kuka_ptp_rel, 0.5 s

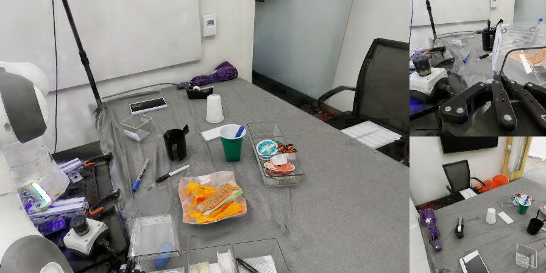R joints -79 64 -8 -79 40 61 20, 202 -395 97, 44 89 -8, 89 -45 -8, 2. Camera 242 -737 606, 33 76 -56, 90 -44 -6

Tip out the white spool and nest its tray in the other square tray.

PTP_REL {A1 0.45, A2 0.09, A3 -0.54, A4 0.10, A5 0.41, A6 -0.37, A7 -0.36}
GRIP(0.0)
